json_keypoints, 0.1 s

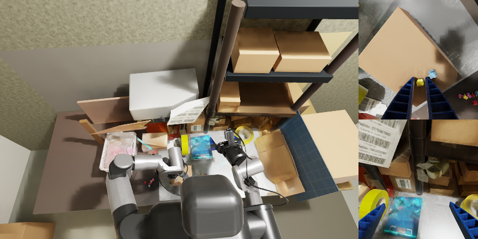R 442 -202 289, 82 16 -55, 18 -98 -3, 102. L 306 57 84, 0 0 -100, -72 69 0, 18. Camera 12 51 1300, 49 -3 -87, -7 -100 -1
{"right": {"points": [343.5, -222.0, 355.0, 431.2, -142.3, 291.0, 452.6, -262.5, 287.3]}, "left": {"points": [305.9, 56.5, 203.8, 292.3, 70.2, 83.9, 319.6, 44.0, 83.8]}}

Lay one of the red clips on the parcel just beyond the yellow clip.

{"left": {"points": [305.5, 58.6, 210.8, 291.4, 72.4, 90.9, 319.3, 45.9, 90.8]}}
